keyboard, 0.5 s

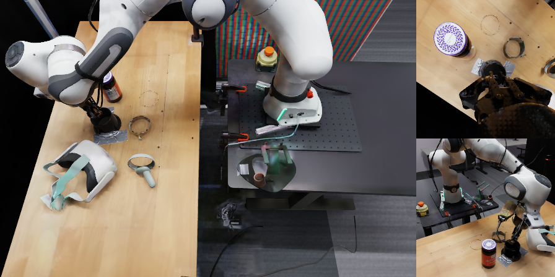R -399 807 517, 20 97 14, 59 -1 -80, 24. Camera 904, -1 89 45, 100 1 0

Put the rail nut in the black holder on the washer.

> d5 f25 w3 x24
